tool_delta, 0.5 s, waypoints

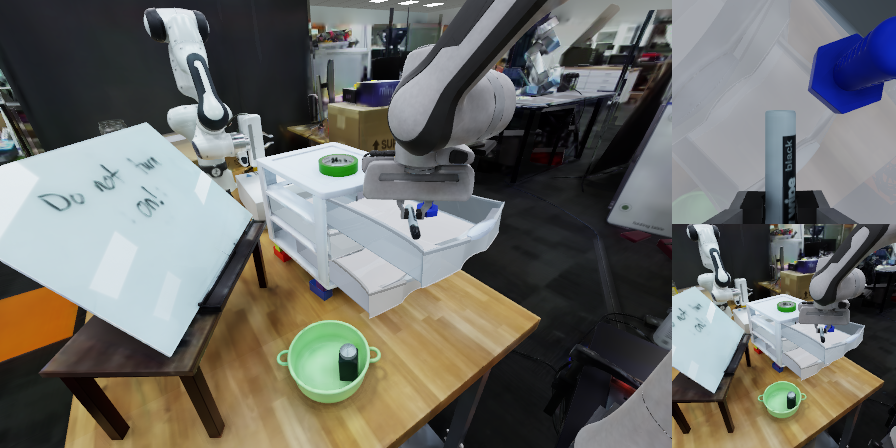R 146 274 514, -1 100 0, 99 1 -11, 16. Camera 536, -2 50 87, 100 3 0

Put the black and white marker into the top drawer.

R500499513499500501516
